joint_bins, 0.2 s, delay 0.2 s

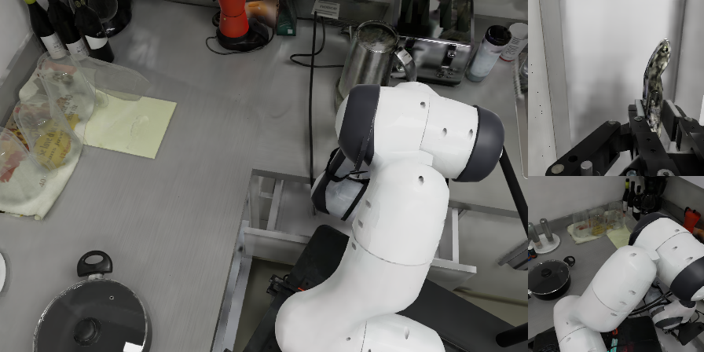R joints -74 33 0 -147 10 185 -104, 410 97 -18, 6 -1 -100, -94 -35 -6, 21. Camera -174 62 1142, 42 25 -87, 52 -85 0

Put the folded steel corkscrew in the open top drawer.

126 149 128 144 127 132 127 1
